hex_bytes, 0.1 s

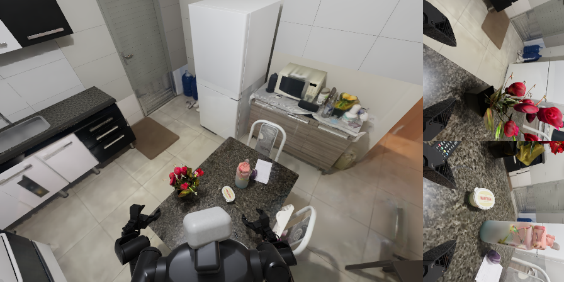R 210 1198 451, -31 46 83, 94 0 35, 92. L -404 1085 444, 15 56 82, 98 3 -20, 92. Camera 1328, -2 74 67, 100 3 0

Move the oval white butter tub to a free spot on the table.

7A779892B80885C7F4000800800800800800800000
